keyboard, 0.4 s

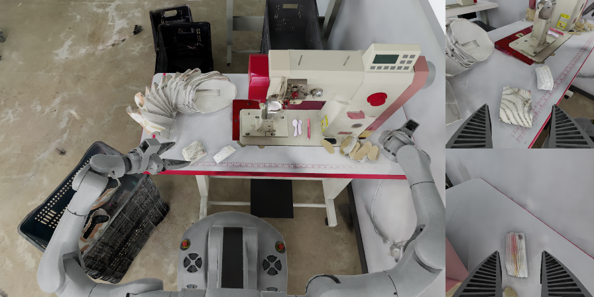R 689 1065 627, 46 73 51, 72 4 -69, 67. L -188 1029 547, 62 62 48, 62 0 -79, 98. Camera 1124, -2 88 48, 100 2 0

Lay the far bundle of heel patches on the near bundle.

R> a2 f14 w12 k2 q3 l2 z2
